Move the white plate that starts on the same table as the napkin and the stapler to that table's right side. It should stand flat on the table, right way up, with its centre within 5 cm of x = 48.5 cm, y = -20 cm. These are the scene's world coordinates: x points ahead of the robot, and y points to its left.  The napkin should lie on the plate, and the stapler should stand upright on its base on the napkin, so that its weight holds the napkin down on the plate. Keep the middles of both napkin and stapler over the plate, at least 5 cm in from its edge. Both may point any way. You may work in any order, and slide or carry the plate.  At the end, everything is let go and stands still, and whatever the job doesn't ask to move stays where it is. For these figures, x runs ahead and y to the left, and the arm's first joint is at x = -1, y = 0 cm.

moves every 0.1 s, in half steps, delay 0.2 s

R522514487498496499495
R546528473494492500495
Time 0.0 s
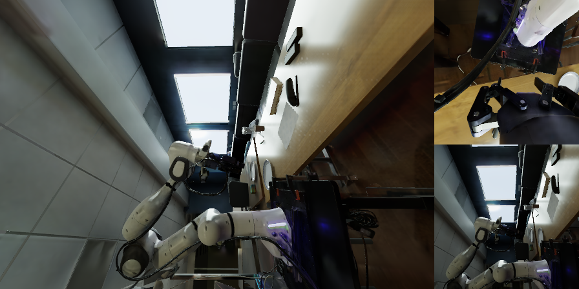C683 R671519253504595530593486533089e673402341

R554534467492490500500
R568540462492490500495
R573544459492490500495
R578548454492490500500
R562538463494494500500
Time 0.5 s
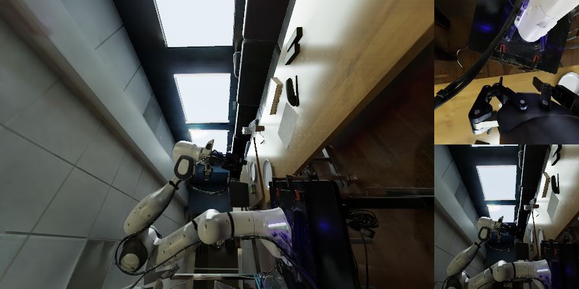C683 R679524249502597526590487541078e673401336

R562540463494494498494
R565540457492494498494
R575542452490492499500
R562534461492494500500
R565536459494494500494
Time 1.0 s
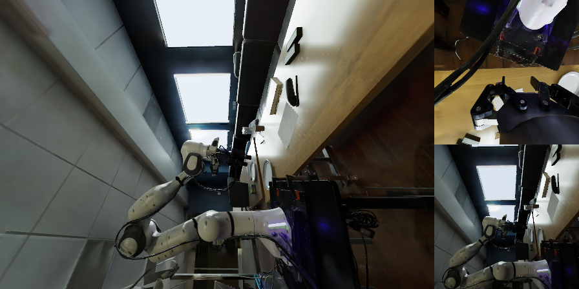C683 R690531242501598521587489548072e675399326

R568536454492494500494
R576542446492492498500
R564534455494496498500
R566538455494494500495
R569540452492494500495
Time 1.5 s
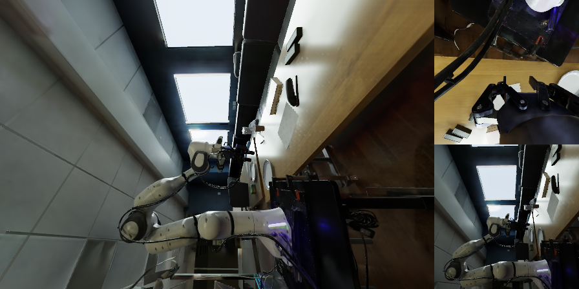C683 R702538236500599516583491555066e679398315

R578544446490492499500
R565536457494496498500
R568538456494496498494
R570540452492494498494
R578544446490492497500
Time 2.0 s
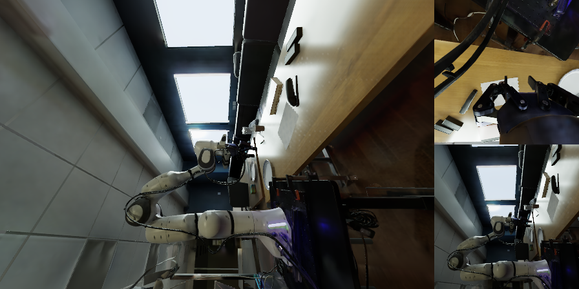C683 R712544230499599512579493560060e684399305

R565538457494494498500
R568540456492492498492
R572542453488490499492
R575542452486488498494
R577550452490490499500
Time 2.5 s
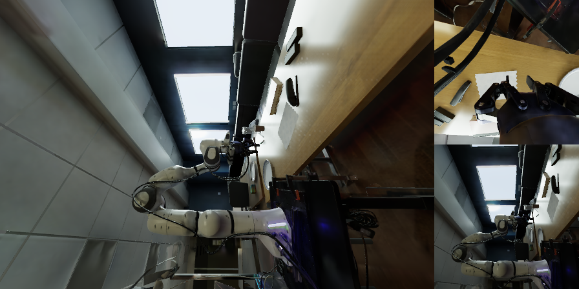C683 R724551223500600506574496567046e692403293

R575556450492492500500
R570558448492494500500
R567568449494496500500
R564572453
R561572456
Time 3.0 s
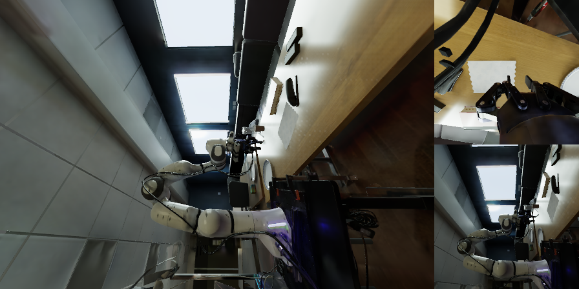C683 R736560216500600501569499572046e699408283

R552564460
R545556464
R537546468
R530538473
R526532478
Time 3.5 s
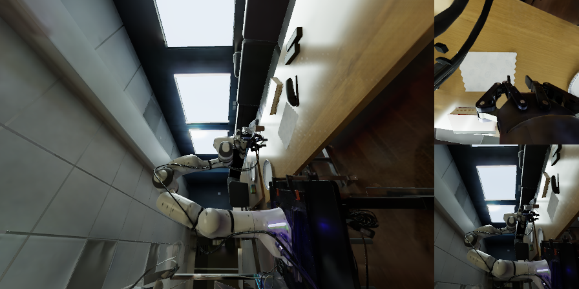C683 R744571211500600501569499573046e707416273

R524526481
R521522483
R521518485
R519518484
R519518484
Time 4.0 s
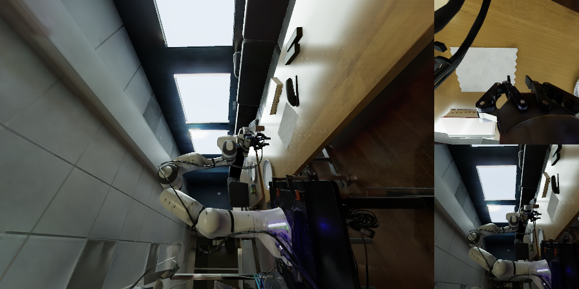C683 R746576209500600501569499573046e710420269

R516514486
R513508489
R511504490
R510502492
R510500492
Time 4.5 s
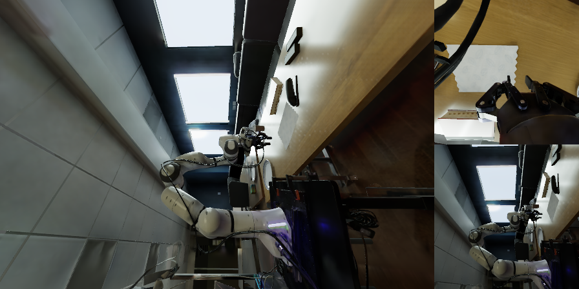C683 R748578208500600501569499573046e711422267

R510500492
R508500494
R505500497
hold
hold
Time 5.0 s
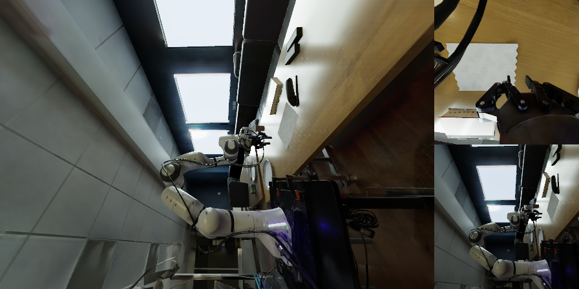C683 R749578207500600500569500572046e711423267

hold
hold
R501530502
R501556504
R501560504
R503566505
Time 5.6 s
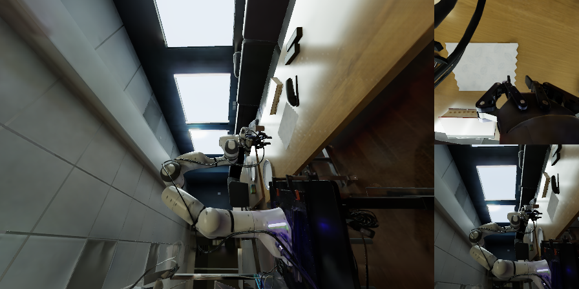C683 R749579208500600499570500572046e712424266

R504560501
R504544499
R503538497
R501532496
R501528496
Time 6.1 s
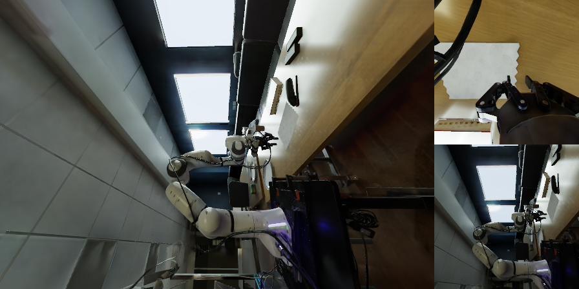C683 R749591209500600500570500572046e715431261

R501520496
R501518496
R501516496
R499518498
R499520498
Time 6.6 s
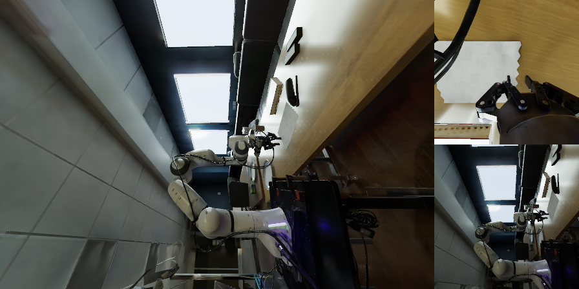C683 R749595209500600500570500572046e717434259

R499520498
R499514498500500500460
R499508498500500500460
R498508501502500501460
R494510507501500502467
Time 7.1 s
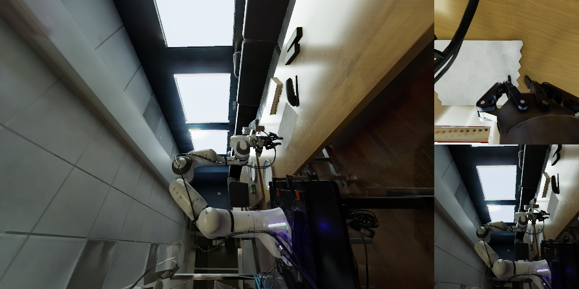C683 R750597208501600499570500572038e717436258

R492512508501500502478
R490512508503500503488
R488512507501500502491
R488512507501500502491
R488510505501500502491
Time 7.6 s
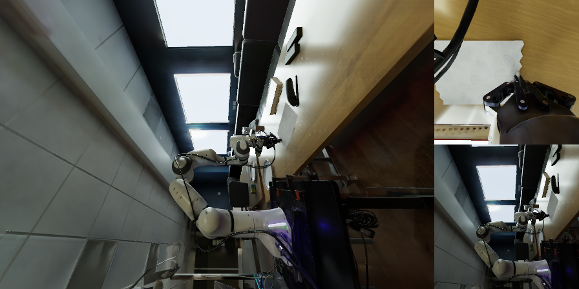C683 R751597208501600499570500572008e718435259

R488510505
R488510505
R488510505
R488510505
R488510505
R488510505
R488510505
R488510505
R488510505
R488510505
R488510505
R488510505
R488510505
R488510505
R488510505
R488510505
R488510505
R494476513
R501440519
R525408540501506502491
R547378558501514502491
R562378572501516502491
R563392581502516501491
R557412583502516501491
R532438560502514501491
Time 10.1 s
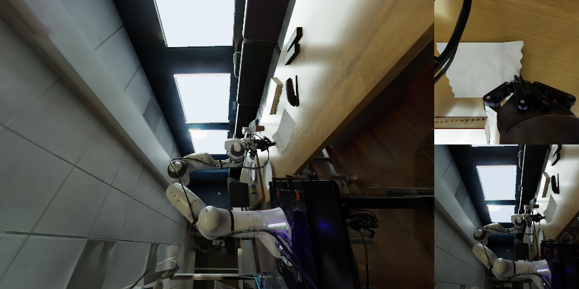C683 R760585215500600499574500568009e719428266

R530454558502514501491
R536462561502518501491
R546464570502520501491
R537466557502516501491
R542466561500514500491
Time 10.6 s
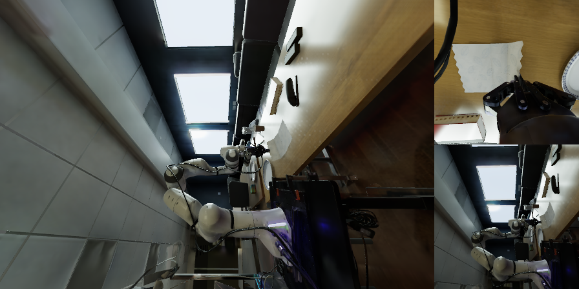C683 R769581226500600499579501561009e723423275

R544466561500514500491
R550466569502516499491
R539466556502512499491
R540466558502514499491
R544466559502514501491
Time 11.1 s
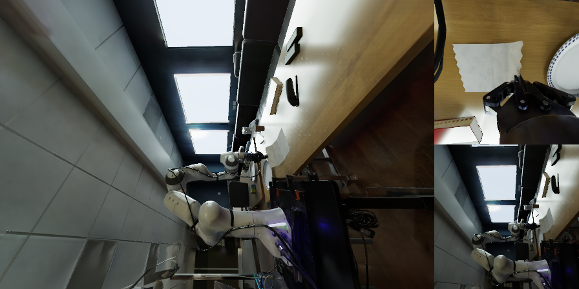C683 R779580238500600499583501555008e728423281

R553466566502516501491
R542468552502512501491
R551468551502514499491
R557470550502514499491
R566472555502516501491
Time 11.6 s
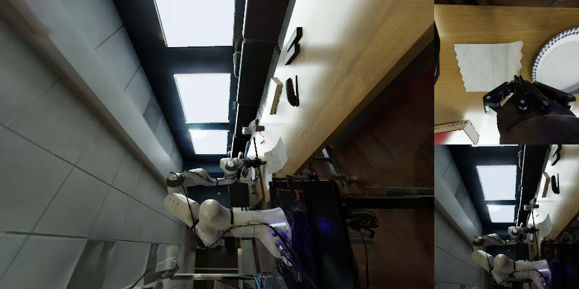C683 R788579248500600499587501550008e732423287

R553476543502512501491
R559482543502510501491
R565488542502506501491
R577492545
R563492535
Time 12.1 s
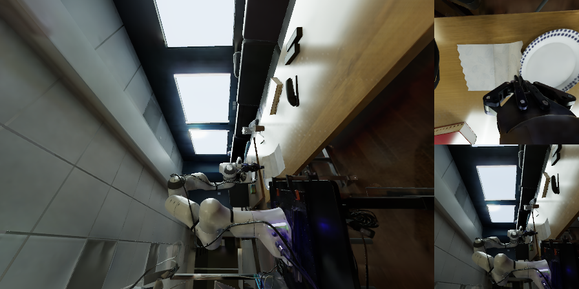C683 R798578257500600499589501545009e735423293

R567494534
R572496532
R584496535
R569494529
R572496532
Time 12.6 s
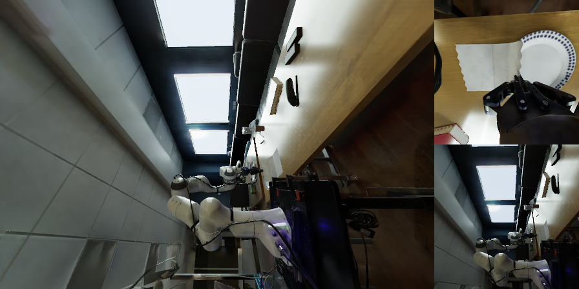C683 R810579264500600499590501544009e740427296

R578496533
R588496536
R571494529
R575498530
R578500533
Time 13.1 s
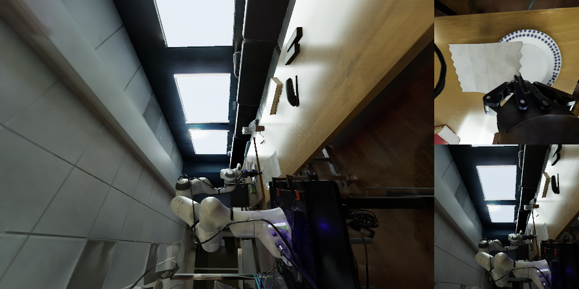C683 R823580271500600498590501544009e746433299

R579500531
R586508535
R587516538
R567510528
R561516527
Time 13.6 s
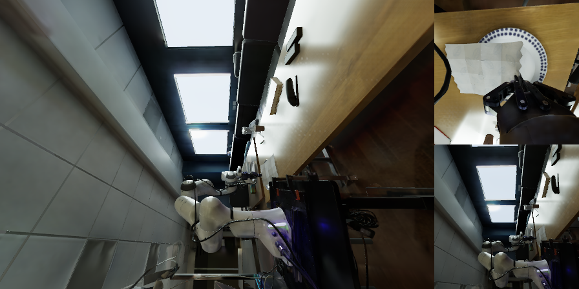C683 R835583276500600498590501544009e751440302

R556516523
R556514521
R545506518
R541504517
R537502518
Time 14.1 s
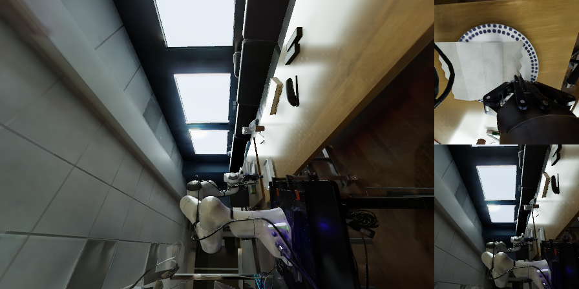C683 R844589280500600498590501544009e756448303

R533500517
R531498516
R529496516
R529494516
R527492515
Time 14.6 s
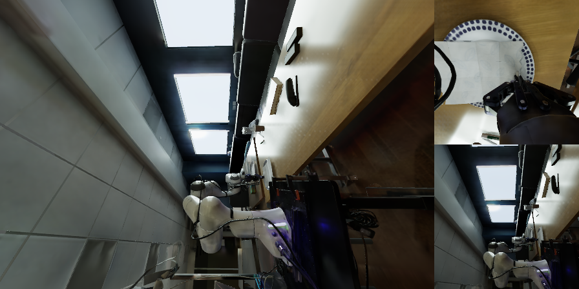C683 R847592281500600498590501544009e758453304

R527492515
R521488514504502499518
R517486513504502499518
R513482512504502501517
R511480511504500501507
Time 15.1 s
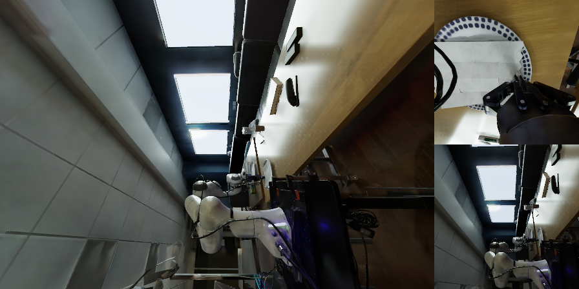C683 R850594282500600498590501544018e759456304

R511482511
R510482511
R510482511
R506486508
R500490506
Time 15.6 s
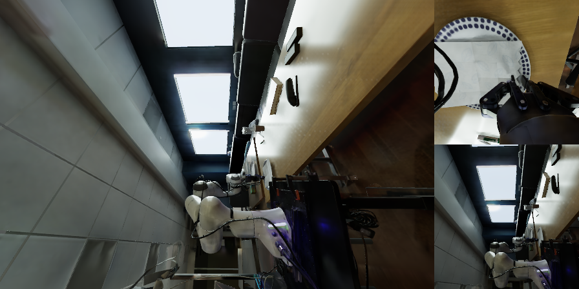C683 R851593282500600498590501544026e759457304

R497494503
R495496503
R496496501
R496496501
R496496501
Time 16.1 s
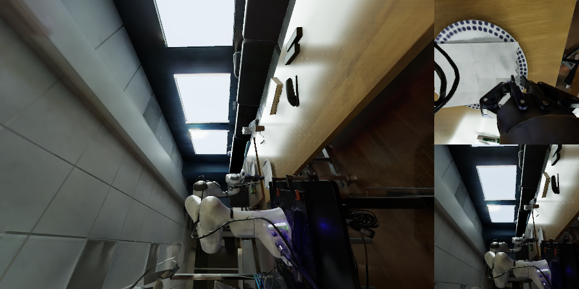C683 R852592283499600499590501543026e759457305

R496496501
R496498501
R496498501
R496500501
R496500499
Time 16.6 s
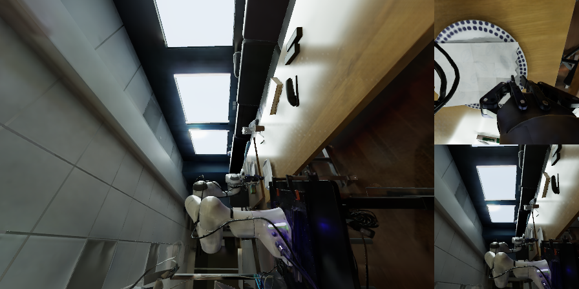C683 R852592283500600499590501544026e759457305

hold
hold
hold
hold
hold
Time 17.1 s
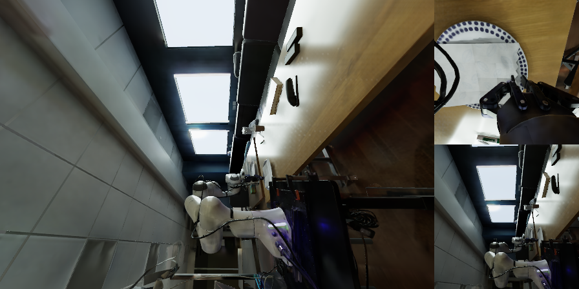C683 R851592283499600499590501544026e758454304

R487468488
R473436476
R445412450501506498500
R419398431501510498500
R406414424501510498500
R405432429501508498500
R411452437
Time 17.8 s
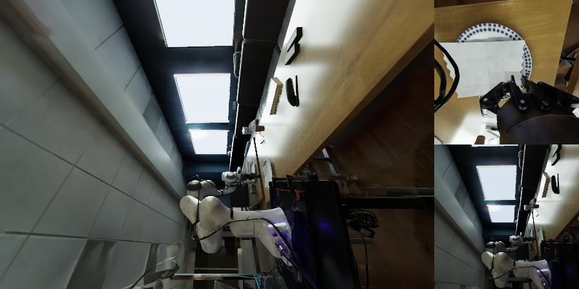C683 R843579275499600500591501541026e753445302

R436472460
R440484459499504498505
R442490454499506498505
R437494442499508498500
R451494450499506496500
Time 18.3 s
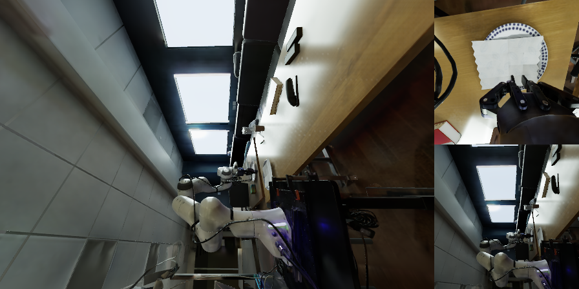C683 R829573266498600500593502538031e746433298

R448494445497506495500
R446494444497506495500
R440494439497506495500
R453494450499504496500
R452494448499504496506
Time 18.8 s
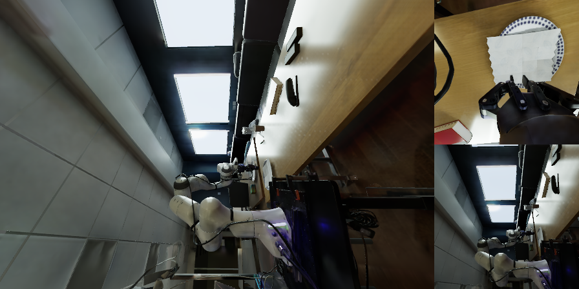C683 R817573256498600500594502534031e741429295

R448494445499504496506
R442496437497504495505
R456496447497504495500
R452494446497504495500
R451494444497504495500
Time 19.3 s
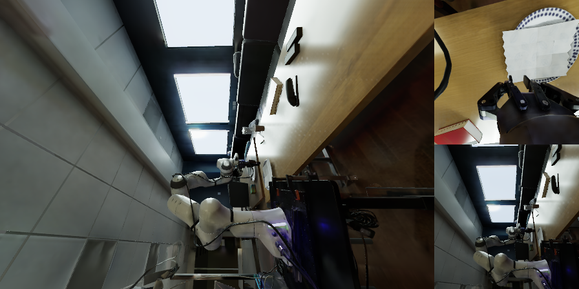C683 R807573247498600501595502531037e737426291

R443494435497504495500
R457494445
R453494442497504497507
R451494442497504497507
R445496436497504497500
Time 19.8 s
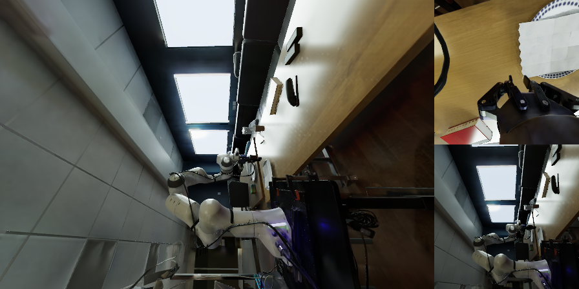C683 R795573237498600501596502529039e733424287

R459496446497504495500
R456496441497504495500
R452494438497504495500
R444494431497504497500
R457494443497504497500
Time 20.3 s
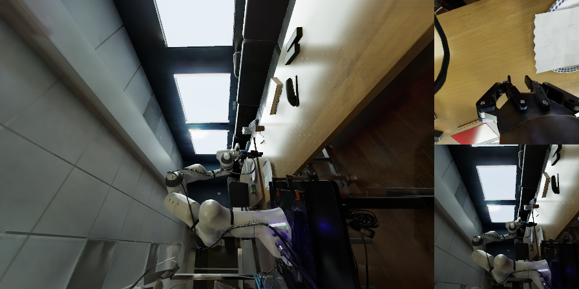C683 R784573229498600501597501526044e729422283

R456494441495504497506
R452496438495504495506
R444496431495504495500
R456496441497504497500
R452496438
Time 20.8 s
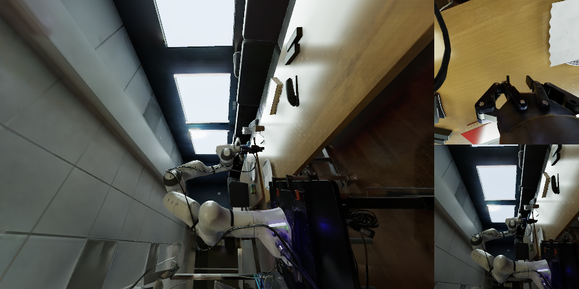C683 R772573219499600501597501523050e724422279

R453496436497504497500
R444496429497504497500
R456496439
R453496436497504497506
R451496433497504497506
